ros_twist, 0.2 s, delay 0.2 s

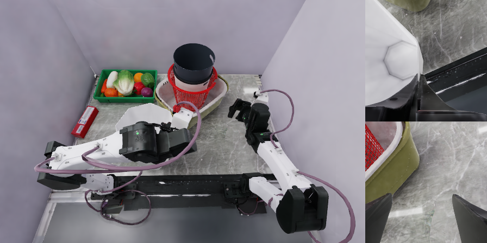R 342 -295 197, 94 -6 -33, -13 -97 -21, 90. L 125 32 301, 66 -22 -72, -42 -90 -11, 2. Camera -124 7 864, 51 -3 -86, -2 -100 2

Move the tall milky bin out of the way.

right_twist: {linear: {x: 0.000, y: 0.000, z: 0.000}, angular: {x: 0.00, y: 0.00, z: 0.00}}
right_gripper: {position: 0.090}
left_twist: {linear: {x: 0.048, y: 0.056, z: 0.003}, angular: {x: -0.01, y: -0.01, z: 0.17}}
left_gripper: {position: 0.000}
